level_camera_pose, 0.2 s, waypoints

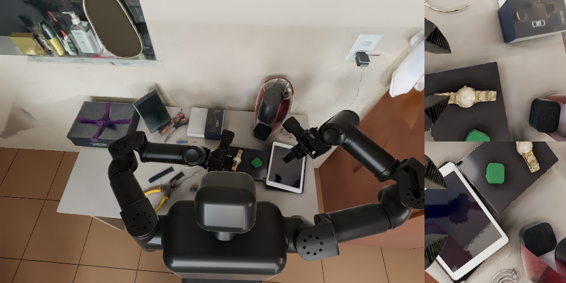R 317 999 477, -16 97 20, 78 0 62, 59. L 36 1054 485, 17 89 43, 93 1 -37, 57. Camera 1174, -2 88 48, 100 2 0
R579750369484597520578500562059 L509763371517589543593501463057

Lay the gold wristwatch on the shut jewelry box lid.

R579750369484597520578500562060 L501759371518588543593500463058
